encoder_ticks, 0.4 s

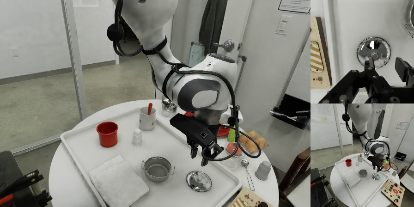R joints -5 49 -8 -102 11 149 -13, 624 -147 131, -1 0 -100, 11 99 0, 40. Camera 167 -364 606, 63 60 -50, 71 -70 5
1986,2601,1958,892,2168,3740,1900,40

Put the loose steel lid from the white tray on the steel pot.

1973,2703,1967,992,2173,3749,1898,40
